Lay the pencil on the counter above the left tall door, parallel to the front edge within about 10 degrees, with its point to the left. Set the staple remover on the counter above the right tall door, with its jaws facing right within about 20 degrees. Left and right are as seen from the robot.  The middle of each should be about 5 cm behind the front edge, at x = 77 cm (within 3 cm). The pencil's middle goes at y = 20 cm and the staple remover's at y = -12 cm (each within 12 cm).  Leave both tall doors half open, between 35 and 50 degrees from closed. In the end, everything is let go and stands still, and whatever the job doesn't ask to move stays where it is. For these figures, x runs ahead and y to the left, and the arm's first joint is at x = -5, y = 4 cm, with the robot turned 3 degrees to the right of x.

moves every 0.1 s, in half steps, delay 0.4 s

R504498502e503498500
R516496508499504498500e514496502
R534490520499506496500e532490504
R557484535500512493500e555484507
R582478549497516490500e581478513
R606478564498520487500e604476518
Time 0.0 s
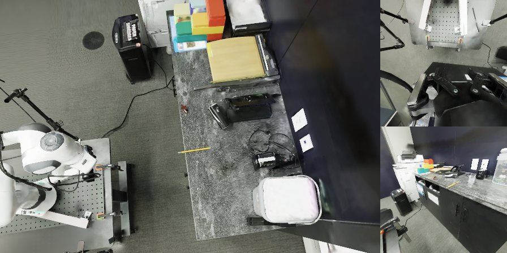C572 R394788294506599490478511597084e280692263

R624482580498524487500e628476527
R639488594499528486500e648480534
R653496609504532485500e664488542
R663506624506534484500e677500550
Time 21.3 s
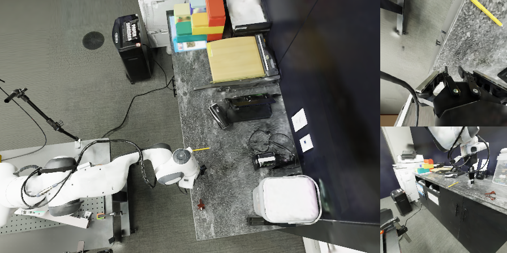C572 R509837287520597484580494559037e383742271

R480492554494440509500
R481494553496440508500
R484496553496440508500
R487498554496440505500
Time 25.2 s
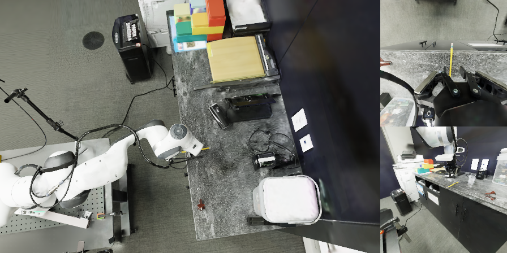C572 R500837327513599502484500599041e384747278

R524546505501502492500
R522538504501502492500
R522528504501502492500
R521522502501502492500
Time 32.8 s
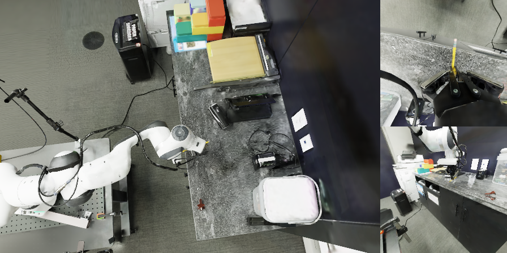C572 R504841330516599506461501592007e385753279

R497502492496442498494
R497508492496442498494
R495510494496442498494
R498510494498442497494
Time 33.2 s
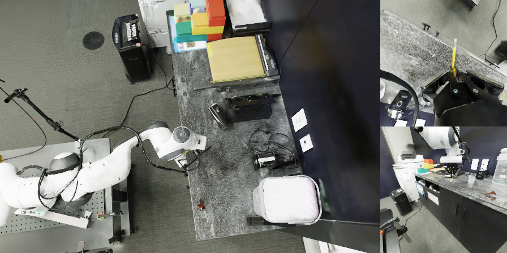C572 R503839330514599508441502580007e385753278

R499510496498442497494
R499508496498442497494
R499508496499444496494
R499508496499444496494
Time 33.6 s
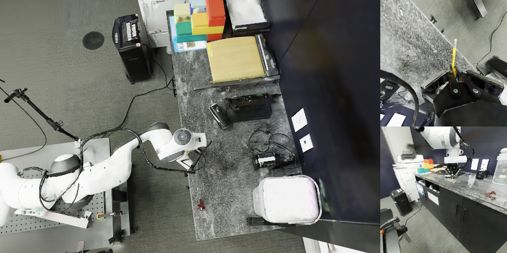C572 R503839330512599511421503561007e386754276

R499506496499444496494
R499506496498442494494
R500510497500444493494
R499512498500446493494
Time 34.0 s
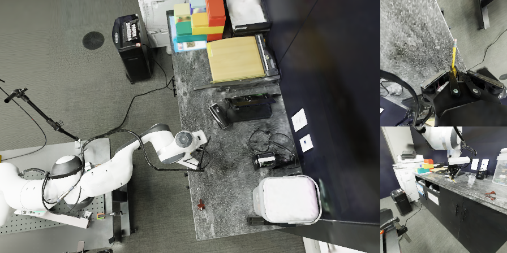C572 R502841331510598514406505534007e386757275

R499522496501454494494
R499530496499462496494
R500534497499472496494
R500532497500480497494
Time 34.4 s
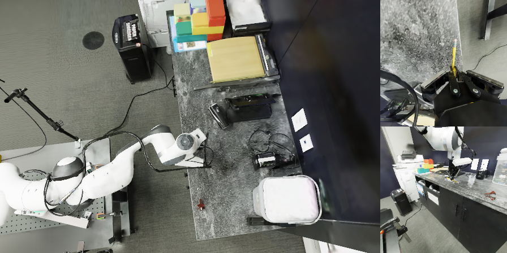C572 R502843331509598516401507510007e387758275

R503526500500486497494
R506516501500490497494
R508512501499492496494
R508512501499494496494
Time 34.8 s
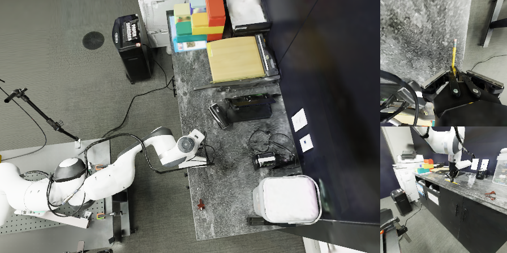C572 R501848330507598518401509491007e387762274

R507512503499494496494
R508508504499496496494
R508506504499496496494
R508504504499496496494
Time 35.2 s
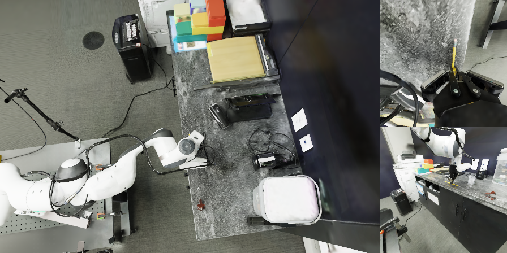C572 R501851330506598519401508488007e387764274

R510502503499496496494
R510500503498496494494
R510498503498494494494
R508496504498494494494
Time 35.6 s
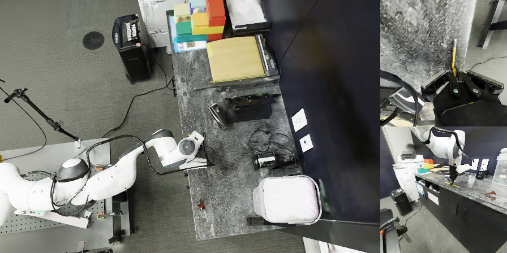C572 R501853330505598519401508488007e387766275

R508496504499496496494
R508496504499496496494
R508496504499496496494
R507498503
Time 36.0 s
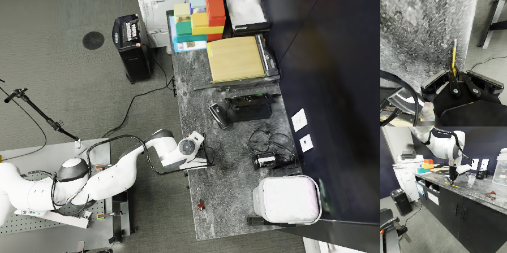C572 R501854330505598519401508488007e387766275

R504500502
hold
hold
hold
hold
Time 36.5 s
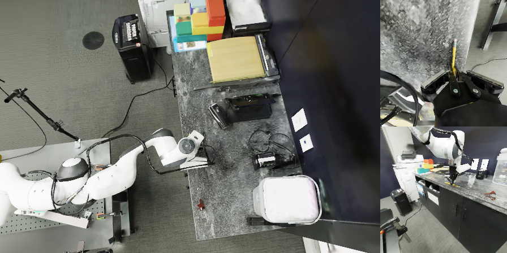C572 R501853330507598518401509486007e387766276

hold
hold
hold
R499500498500500500519
